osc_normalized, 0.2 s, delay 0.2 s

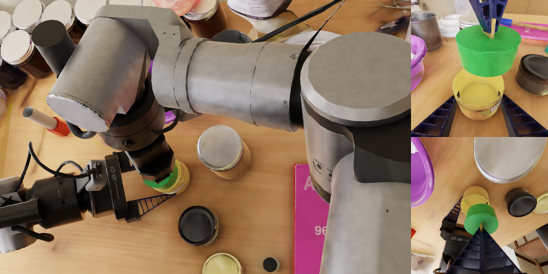R 283 80 115, -14 15 -98, -75 -66 0, 3. L 287 95 17, 32 -88 -34, -94 -34 0, 64. Camera 163 -205 740, 26 30 -92, 9 -95 -28

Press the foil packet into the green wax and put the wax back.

[0.000, 0.002, -0.031, 0.001, 0.002, -0.004, 1.00, 0.000, 0.000, 0.000, 0.000, 0.000, 0.000, 0.55]
